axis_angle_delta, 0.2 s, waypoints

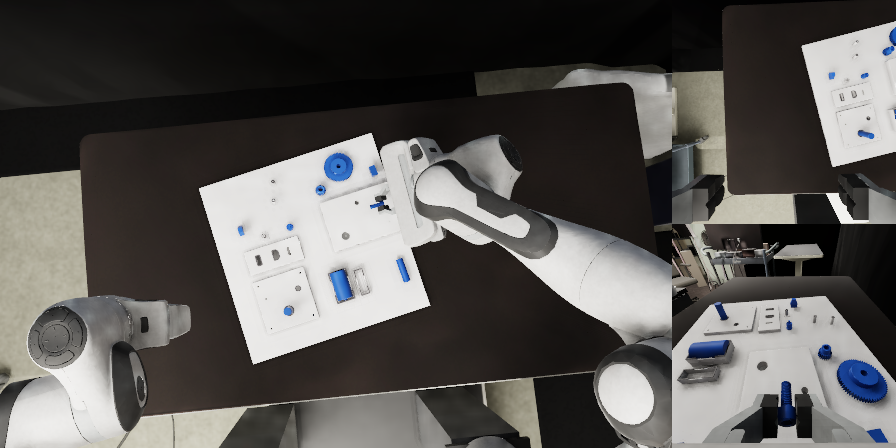R 554 -85 93, -14 73 -67, 99 14 -4, 11. L 380 350 292, 2 1 -100, -3 -100 -2, 78. Camera 402 23 1285, 10 -1 -99, -10 -99 0

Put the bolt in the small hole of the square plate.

right position: -3.6 2.4 1.3; rotation: -0.78 0.10 -0.61 21.1; gripper: 0.0
left position: 0.0 0.0 0.0
